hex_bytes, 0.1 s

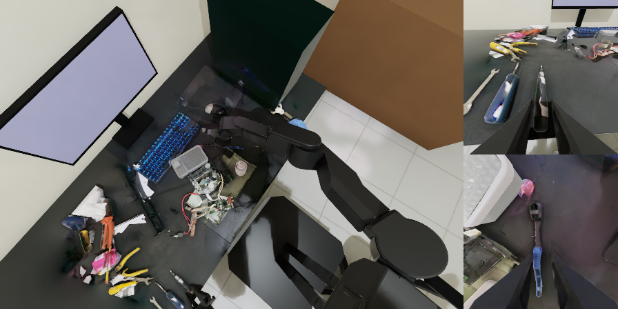R -47 937 285, -17 98 -12, 12 14 98, 29. L -166 943 -353, -73 35 59, 63 0 78, 32. Camera 961, 0 97 24, 100 0 0

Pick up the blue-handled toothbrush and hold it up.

8077FA7FB800800800B4784581D7D07F381A812ABC
